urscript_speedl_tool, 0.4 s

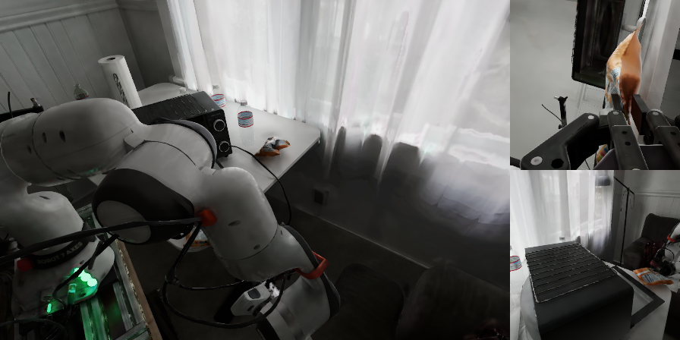R -131 619 467, -54 -23 81, 0 96 27, 16. Camera 640, -5 63 77, 100 7 0

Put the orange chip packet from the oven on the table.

speedl(in_tool([0.000, -0.003, 0.001, 0.01, 0.00, 0.00]), a=5)
rq_move(133)
